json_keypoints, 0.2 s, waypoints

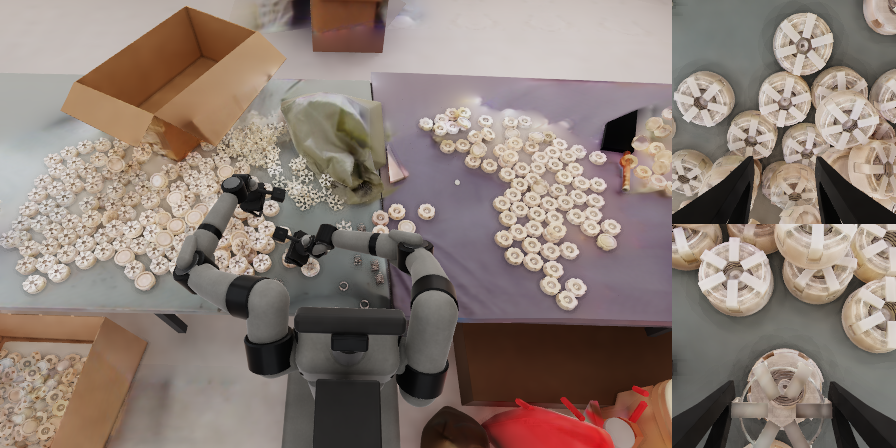R 408 193 55, 13 55 -82, 97 -23 0, 59. L 531 303 137, -1 -9 -100, -100 3 1, 39. Camera -188 19 1233, 52 1 -85, 3 -100 0
{"right": {"points": [392.8, 126.4, 154.2, 369.8, 201.9, 55.5, 447.1, 183.4, 55.3]}, "left": {"points": [531.9, 314.3, 256.3, 501.6, 304.0, 137.0, 560.2, 302.1, 136.7]}}

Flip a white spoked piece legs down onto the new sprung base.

{"right": {"points": [391.8, 127.6, 153.8, 371.8, 203.3, 55.7, 443.2, 186.2, 55.4]}, "left": {"points": [531.6, 314.5, 255.7, 502.3, 304.1, 136.2, 560.9, 302.1, 136.4]}}
